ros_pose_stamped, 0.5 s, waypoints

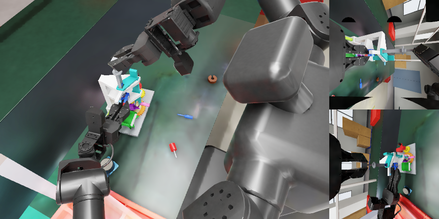R 465 -38 369, 76 15 -63, -20 98 -1, 20. L 447 -8 179, 21 -91 -35, -98 -21 -3, 8. Camera 101 321 886, 25 -46 -85, -88 -47 0
right_pose: {position: {x: 0.4647, y: -0.0382, z: 0.3687}, orientation: {x: -0.093, y: 0.897, z: 0.039, w: 0.430}}
right_gripper: {position: 0.0201}
left_pose: {position: {x: 0.4466, y: -0.0085, z: 0.1790}, orientation: {x: 0.634, y: -0.521, z: 0.453, w: 0.349}}
left_gripper: {position: 0.0079}

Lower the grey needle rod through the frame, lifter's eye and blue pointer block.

right_pose: {position: {x: 0.4637, y: -0.0371, z: 0.3615}, orientation: {x: -0.095, y: 0.897, z: 0.039, w: 0.430}}
right_gripper: {position: 0.0000}
left_pose: {position: {x: 0.4473, y: -0.0096, z: 0.1793}, orientation: {x: 0.639, y: -0.520, z: 0.446, w: 0.351}}
left_gripper: {position: 0.0000}
